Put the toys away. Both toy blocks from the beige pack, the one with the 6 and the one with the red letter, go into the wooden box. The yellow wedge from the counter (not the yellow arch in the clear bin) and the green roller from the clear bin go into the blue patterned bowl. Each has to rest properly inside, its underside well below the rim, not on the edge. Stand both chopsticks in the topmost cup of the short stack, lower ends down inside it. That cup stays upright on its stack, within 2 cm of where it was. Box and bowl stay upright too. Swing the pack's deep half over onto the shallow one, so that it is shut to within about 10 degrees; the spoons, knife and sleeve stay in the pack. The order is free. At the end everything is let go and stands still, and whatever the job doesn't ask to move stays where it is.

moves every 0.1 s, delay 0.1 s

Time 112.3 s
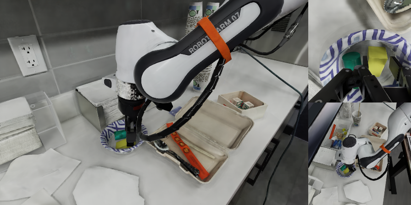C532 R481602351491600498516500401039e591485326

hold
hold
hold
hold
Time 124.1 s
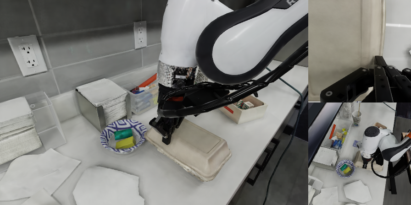C532 R508588336493599492431489428001e614465318

R498502500
hold
R502499499
R503498499
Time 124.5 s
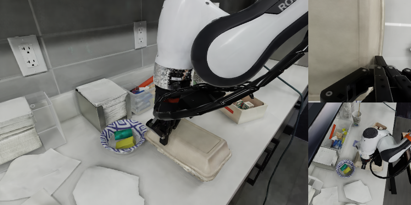C532 R507589337493599492431490428001e613466319

R503498499
R503498499
R502498500
R502498500
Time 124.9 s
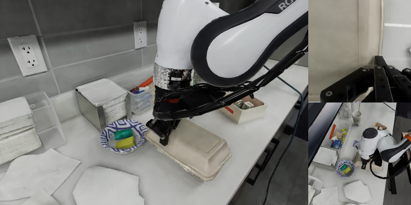C532 R507589337493599492431490428001e613466319

R502498500
R502498501
R502485500
R502471500
R503458499500500501514
R504451497500501501513
